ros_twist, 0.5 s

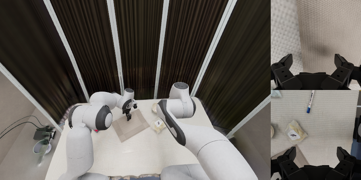R 332 -257 319, 0 0 -100, -100 2 0, 85. L 560 71 49, -11 18 -98, -89 -46 2, 85. Camera -109 -19 1086, 70 -2 -71, -6 -100 -4

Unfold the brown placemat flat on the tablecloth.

right_twist: {linear: {x: 0.000, y: 0.000, z: 0.000}, angular: {x: 0.00, y: 0.00, z: 0.00}}
right_gripper: {position: 0.085}
left_twist: {linear: {x: 0.001, y: -0.001, z: -0.001}, angular: {x: 0.00, y: 0.00, z: 0.00}}
left_gripper: {position: 0.045}
